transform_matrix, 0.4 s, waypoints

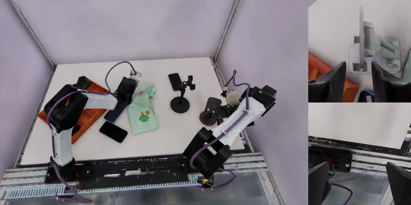R 109 -412 172, 33 7 -94, 16 -99 -2, 86. L 441 62 83, 92 6 -38, -16 -84 -52, 37. Camera -203 -71 835, 57 -4 -82, -7 -100 0
right matrix: 0.932 0.157 0.327 0.109 0.143 -0.987 0.067 -0.412 0.333 -0.015 -0.943 0.172; gripper: 0.086
left matrix: 0.350 -0.162 0.923 0.441 -0.544 -0.837 0.059 0.062 0.763 -0.523 -0.381 0.083; gripper: 0.037

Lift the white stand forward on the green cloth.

right matrix: 0.932 0.157 0.327 0.109 0.143 -0.987 0.067 -0.412 0.334 -0.016 -0.943 0.172
left matrix: 0.334 -0.169 0.927 0.443 -0.544 -0.838 0.043 0.057 0.770 -0.519 -0.372 0.086; gripper: 0.036
